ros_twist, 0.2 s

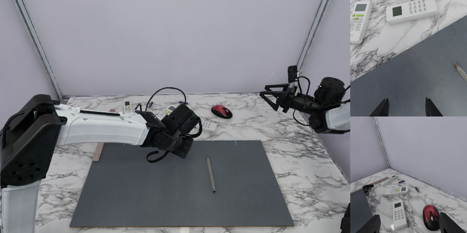R 453 -301 211, 60 80 1, 78 -59 -19, 67. L 320 13 105, 62 -21 -76, -49 -86 -16, 41. Camera -186 36 656, 76 -2 -65, -3 -100 -1

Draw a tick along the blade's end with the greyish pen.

right_twist: {linear: {x: 0.000, y: 0.000, z: 0.000}, angular: {x: 0.00, y: 0.00, z: 0.00}}
right_gripper: {position: 0.068}
left_twist: {linear: {x: -0.033, y: -0.091, z: 0.006}, angular: {x: -0.21, y: -0.21, z: 0.36}}
left_gripper: {position: 0.040}
